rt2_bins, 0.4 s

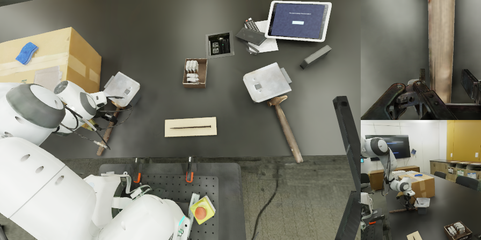R 428 371 23, -10 -7 -99, 34 93 -10, 53. Camera 147 -203 954, 28 20 -94, 3 -98 -20

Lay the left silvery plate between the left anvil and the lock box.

0 129 128 166 151 145 95 123
